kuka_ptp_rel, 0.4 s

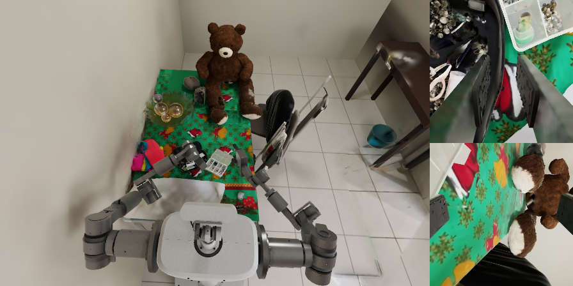R joints 136 -76 -139 -76 4 37 -51, 689 -130 86, 89 31 -34, 32 12 94, 94. L joints -131 -97 146 -76 -27 91 -10, 584 99 64, 16 -17 -97, -74 -67 -1, 21. Camera -150 -16 1395, 57 2 -82, 5 -100 2

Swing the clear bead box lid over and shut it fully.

L: PTP_REL {A1 -0.80, A2 0.18, A3 0.02, A4 1.31, A5 -1.91, A6 0.29, A7 2.98}
